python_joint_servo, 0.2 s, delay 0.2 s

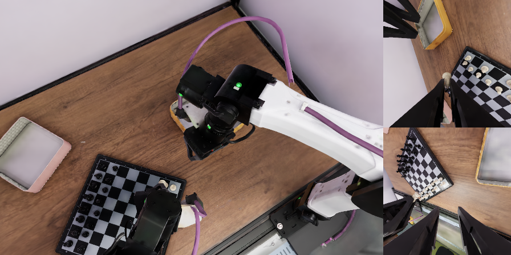R joints 26 96 87 -74 -23 23, 263 -103 180, -8 39 -92, 6 -92 -40, 32. L joints -57 80 60 -32 -13 62, 235 14 167, 52 -37 -77, -73 28 -63, 9. Camera 152 -9 750, 29 -19 -94, -52 -86 2
right.servo_j([0.453, 1.670, 1.519, -1.299, -0.395, 0.400])
right.gripper.move(0.032)
left.servo_j([-0.998, 1.400, 1.045, -0.554, -0.229, 1.077])
left.gripper.move(0.009)

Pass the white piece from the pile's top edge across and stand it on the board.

right.servo_j([0.394, 1.506, 1.359, -1.130, -0.302, 0.032])
right.gripper.move(0.045)
left.servo_j([-0.992, 1.630, 1.303, -0.918, -0.166, 0.777])
left.gripper.move(0.002)
